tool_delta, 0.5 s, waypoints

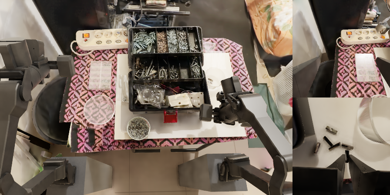R 299 805 221, 1 100 9, 99 1 -14, 4. L -301 591 363, 0 64 77, 100 0 0, 86. Camera 848, 1 93 36, 100 -1 0

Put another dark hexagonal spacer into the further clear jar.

R598503448499486594496 L500500500500500500500
